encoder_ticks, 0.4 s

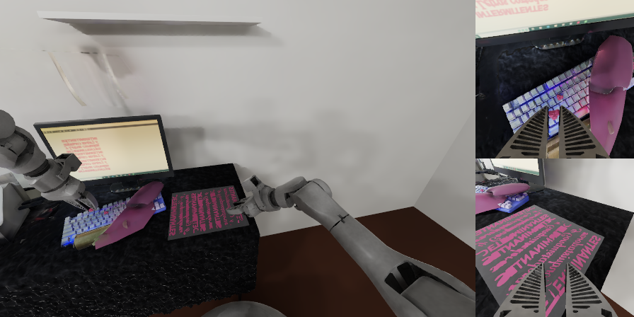R joints -48 -20 -31 -94 7 -48 33, 478 48 19, 46 61 -64, 80 -60 0, 39. L joints -35 81 116 -77 -91 58 -5, 400 568 100, 35 1 -94, 5 -100 1, 19. Base. Camera -118 24 608, 86 0 -51, 0 -100 0
1504,1826,1697,983,2126,1497,2428,39,1654,2968,3372,1175,1015,2712,1991,19,0,0,2048

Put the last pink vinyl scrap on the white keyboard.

1505,1826,1697,983,2125,1492,2428,40,1686,2961,3381,1193,1006,2676,1996,17,0,0,2048
